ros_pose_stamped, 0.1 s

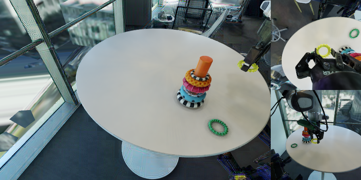R 467 -88 128, 0 0 -100, -15 99 0, 64. Camera 277 501 449, 61 -33 -72, -47 -88 1
pose: {position: {x: 0.4665, y: -0.0880, z: 0.1275}, orientation: {x: 0.074, y: -0.997, z: -0.002, w: 0.000}}
gripper: {position: 0.0637}

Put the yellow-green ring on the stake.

pose: {position: {x: 0.4730, y: -0.0472, z: 0.1557}, orientation: {x: 0.075, y: -0.997, z: -0.001, w: 0.001}}
gripper: {position: 0.0469}
